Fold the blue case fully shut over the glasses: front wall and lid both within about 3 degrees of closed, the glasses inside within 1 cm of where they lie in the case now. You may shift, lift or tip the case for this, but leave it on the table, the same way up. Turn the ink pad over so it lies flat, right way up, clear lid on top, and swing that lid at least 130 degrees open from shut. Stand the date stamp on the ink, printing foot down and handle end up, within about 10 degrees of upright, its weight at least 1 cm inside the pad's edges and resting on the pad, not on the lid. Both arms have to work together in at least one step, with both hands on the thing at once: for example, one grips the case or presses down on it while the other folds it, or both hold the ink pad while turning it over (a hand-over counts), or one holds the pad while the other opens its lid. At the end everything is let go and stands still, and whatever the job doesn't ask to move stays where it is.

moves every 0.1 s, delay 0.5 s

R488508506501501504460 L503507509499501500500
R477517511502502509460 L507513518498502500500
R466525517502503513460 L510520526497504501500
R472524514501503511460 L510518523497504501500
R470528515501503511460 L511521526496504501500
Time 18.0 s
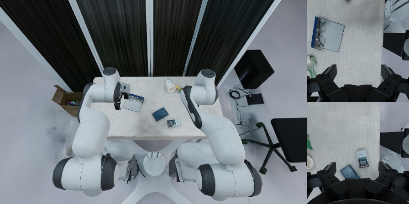C562 R571738377500600501497501400085e568656257 L447742378500600498498498400085e444655262

R468529518501504513460 L511521529496504500500
R463531520502504515460 L512523533496505500500
R471526515501503511464 L510518526496504500500
R471527515501503511473 L511520527496504500500
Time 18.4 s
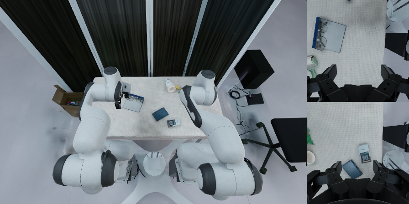C562 R566741379493600503495503400059e569655259 L448744381499600497497497400085e444653266

R469528517502503513482 L512521529496505500500
R464530520502504515491 L513523533496505500500
R473526515502502511500 L511519526496504500500
R473528515501502511500 L511521528496505501500
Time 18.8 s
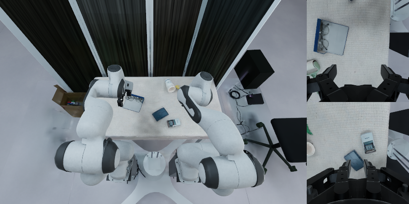C562 R557747383482598505492504400023e571653264 L450750388499600495494495400085e444650277

R471529517502502512500 L511522529496505501500
R466531520503503514499 L512524533496505501500
R475526515502502510499 L509520526497504501500
R475529515502502510499 L509521528497505501500
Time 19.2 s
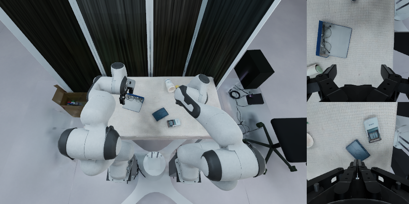C562 R547753387471595508488504401002e573650271 L453754395498600492491492401085e445648288

R473529517502502511499 L509523530497505501500
R467531521503502513499 L510524533497506501500
R476526518502501508499 L508520527497505501500
R475528520502502508499 L509522528497505502500
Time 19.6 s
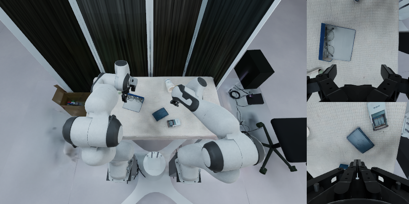C562 R538759391459591510484504401002e574648280 L456759401498599489488489401085e446647299

R473529523502502509499 L509523530497505502500
R467531526503503512499 L510525533497506502500
R477527522503502508499 L507520527497505502500
R476530523503502507499 L507522528497505502500
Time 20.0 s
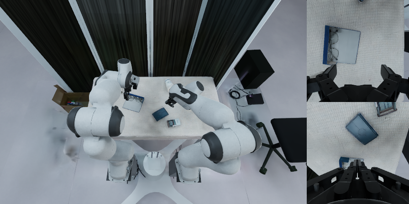C562 R529765394449585513481503402002e574647290 L458764408498599486485486402085e447648310

R474530524503502509499 L508523530497505502500
R468532525503503511499 L509525532496506502500
R474527520502501509499 L507520526497505502500
R472529521502501509499 L508522527496505502500
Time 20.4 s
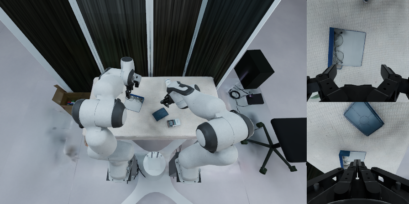C562 R520771398439578515478502402002e570647300 L461769415497599484482484403085e448650320

R470529522502501511499 L508522527495506502500
R467529523503502512499 L508522528495506502500
R472527519503501510499 L506519523495505502500
R478529515502501507499 L505519521495505502500
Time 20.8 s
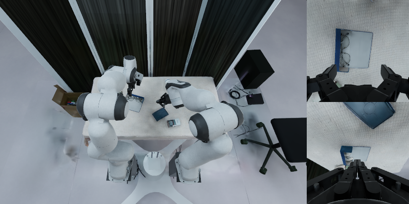C562 R513777402433571519474502403002e565649311 L463774422496598482479482404085e449654329

R484529512502501506499 L504516519496504502500
R487526511502501505499 L504514517496504502500
R490524509502500504499 L503512515496504502500
R492521508502500504499 L503511512496504502500
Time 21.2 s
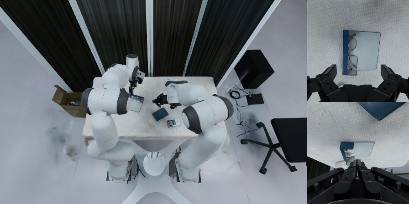C562 R505783407426563522472500404002e559653322 L465779429496598481476480405085e450658338

R493517508502500503499 L502510510497504502500
R494515508502500503499 L501509509497503502500
R494514507502500503499 L501508508497503502500
R494514507502501504499 L501508507497503502500
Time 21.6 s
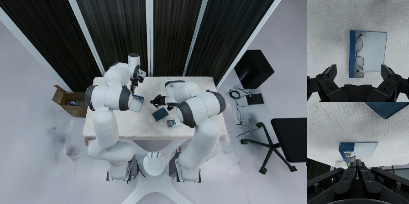C562 R501790409423559523471499404002e555656329 L467783434495598479474478406085e451663344

R495513506502501503499 L500507507497503502500
R496511506502501503499 L500506505497503502500
R497508505 L499505503497503502500
R498506505 L499504501498503502500
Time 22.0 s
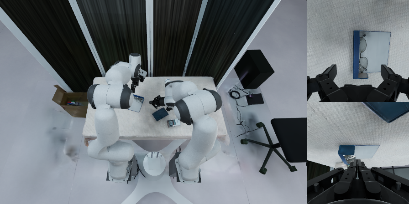C562 R499794409422558524471499404002e553659333 L468785437495597478473477406085e452665348

R498504505 L498504501498502502500
R499504504 L498503500498502502500
R499504504 L498503500498502502500
R500504502 L499503500498502502500
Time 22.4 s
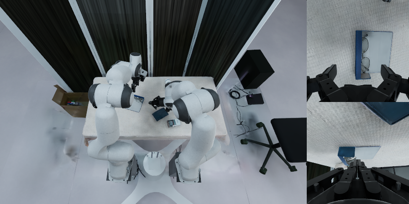C562 R498796410421556524470499405002e552661335 L468786438494597477472476407085e452667349

R499503501 L500503501
hold
hold
hold
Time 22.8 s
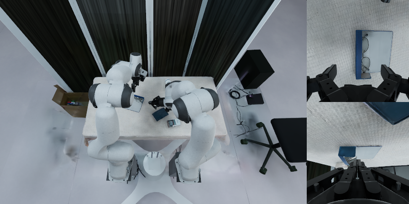C562 R498797411420555525470500405002e552661336 L468787438494597476472476407085e452667350

hold
L499498499
L499499499
hold
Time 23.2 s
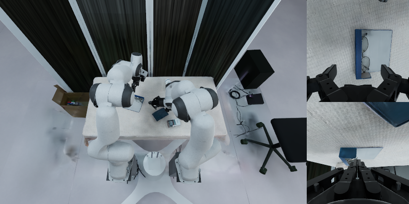C562 R498798411420554526470500405002e551662338 L468788439492596475471474408085e453668351

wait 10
R498501500 L498513495500500500460
R496503501 L497527492500500500460
R495505502 L497532491501500499460
R493506502 L497537494501500499468
R491508502 L498536497502500499477
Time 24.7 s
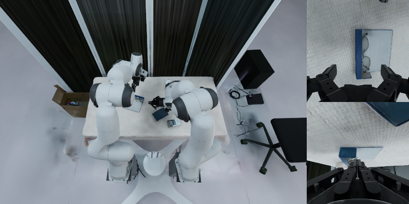C562 R497798411420554525470500405002e551662338 L468788439492596475471474408085e453669351

R491510503 L498533499502500499486
R491511503 L499529501502500499495
R493511504 L499523502
R493512505 L499519503
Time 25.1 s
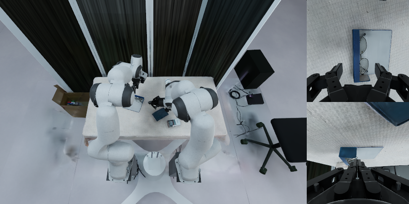C562 R497798411420554526469500405002e551662338 L467792436492596474471472408058e453669352

R493513505 L500517504
R493513505 L500517504
R492513505 L500517503
R492513505 L499518503
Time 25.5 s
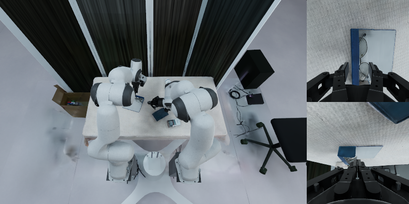C562 R496798411420554526469499405002e551662338 L467800434492596473471472409040e453671354

R493513505 L499517503
R494512504 L499514504
R495511504 L500511505
R496510504 L500509505
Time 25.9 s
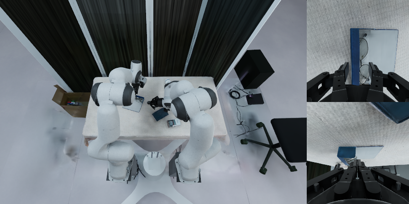C562 R495799411420553526469499405002e550663339 L467803433492596473471472409040e453672355

R496510504 L500508506
R497510504 L500507504
R497509503 L500505502
R498507502 L500503501
